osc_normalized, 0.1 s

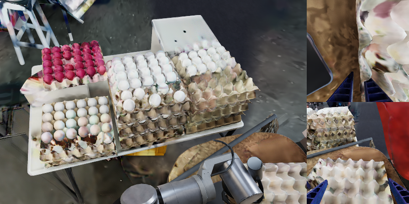R 334 -318 272, 92 26 -29, 26 -97 -3, 103. L 363 -116 127, 9 -42 -90, 13 -89 43, 19. Camera 126 224 953, 60 2 -80, 12 -99 6

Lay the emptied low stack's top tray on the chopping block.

[0.000, 0.000, 0.000, 0.000, 0.000, 0.000, -1.00, -0.009, 0.028, 0.048, 0.004, 0.003, 0.000, 0.44]
